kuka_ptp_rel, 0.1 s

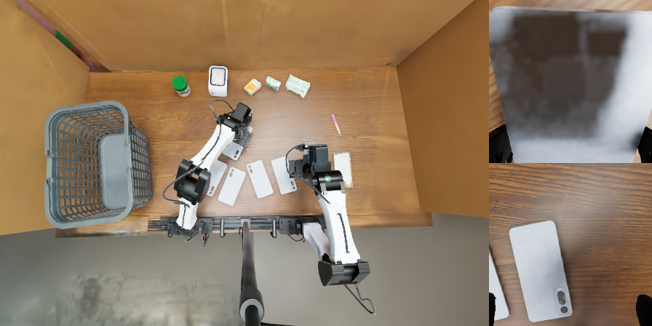R joints 5 70 59 -62 -1 -1, 259 -228 173, 32 3 -95, 9 -100 0, 94. L joints -27 127 102 -59 2 -2, 400 33 64, 8 -8 -99, -46 -89 4, 81. Camera 141 1 1019, 15 0 -99, 0 -100 0

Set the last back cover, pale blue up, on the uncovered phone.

R: GRIP(95.2)
L: PTP_REL {A1 0.08, A2 -0.18, A3 -0.23, A4 0.11, A5 0.19, A6 0.07}
L: GRIP(76.9)
